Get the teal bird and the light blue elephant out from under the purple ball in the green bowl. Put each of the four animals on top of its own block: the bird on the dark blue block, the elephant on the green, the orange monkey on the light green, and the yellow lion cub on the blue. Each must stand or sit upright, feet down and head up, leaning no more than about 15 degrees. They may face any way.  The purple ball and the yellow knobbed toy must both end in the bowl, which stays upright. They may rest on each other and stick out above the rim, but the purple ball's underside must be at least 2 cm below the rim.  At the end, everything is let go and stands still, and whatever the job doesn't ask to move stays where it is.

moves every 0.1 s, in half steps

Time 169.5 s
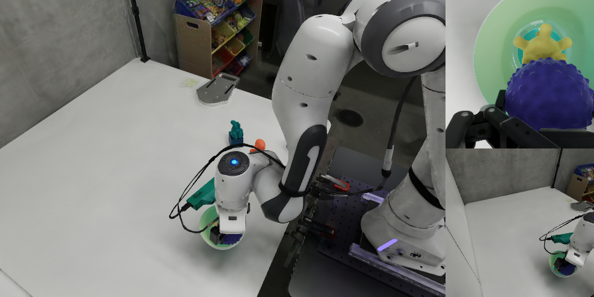C549 R506706339500600499570501571088e564546350

hold
hold
hold
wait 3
R500478500
R500456500
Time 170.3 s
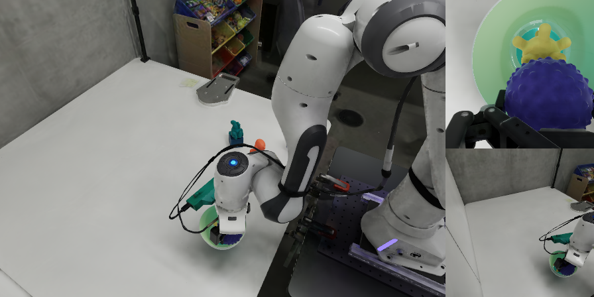C549 R506706339501600499570500571088e565546350

R500430500
R502406501
R508382503
R516366505
R523368505
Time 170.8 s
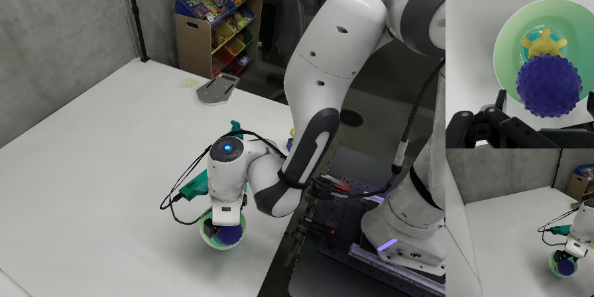C549 R502691339501600499572500570088e574538349

R528378509
R531390508
R532398506
R529428507
R528456509
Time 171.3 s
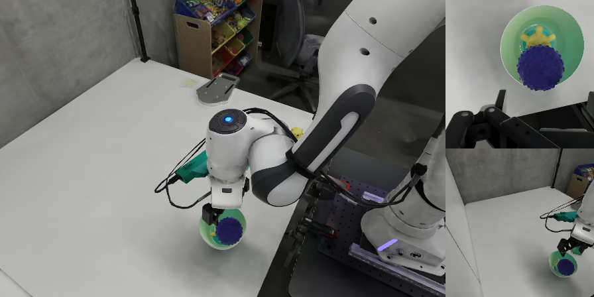C549 R503673339501600499571500570088e588529341

R526480508
R524494506
R521500504
R517498504
R512496503
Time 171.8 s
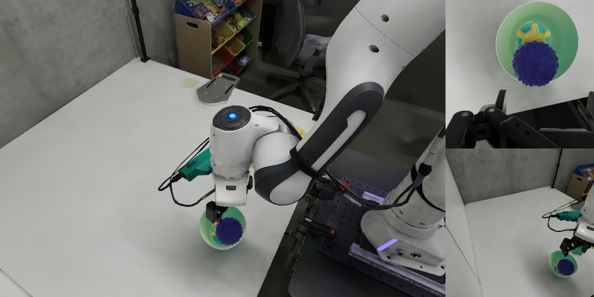C549 R505672339501600499571500570088e591528340

R508494503
R503494502
hold
hold
hold
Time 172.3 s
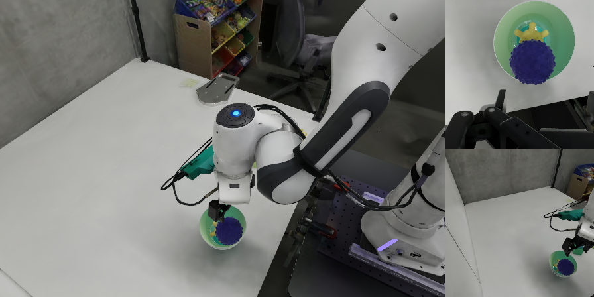C549 R506671340501600499570500571088e592527339

R497502498
R497504498
R497504498
R497504498
R497502498
R497502498
R497504498
R497504498
R498504499
R498504499
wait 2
